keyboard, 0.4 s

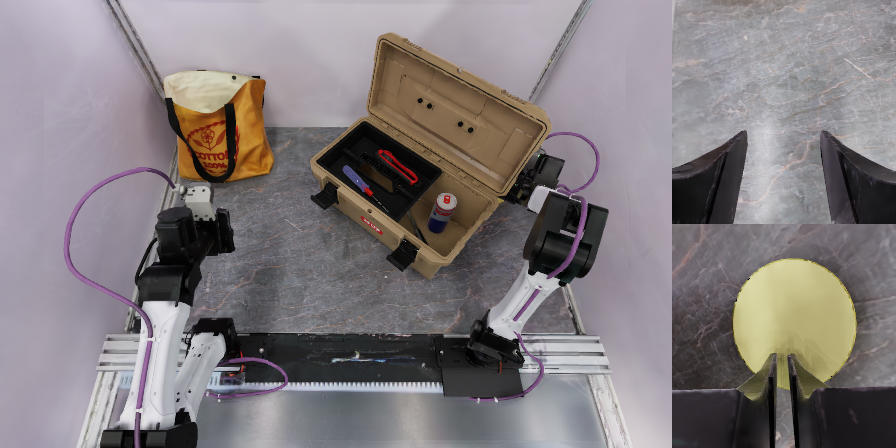R 440 905 614, -8 65 76, 90 37 -23, 9. L -295 742 399, 0 55 84, 100 0 0, 56. Camera 954, -2 87 49, 100 3 0

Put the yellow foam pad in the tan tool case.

R> a7 f5 s18
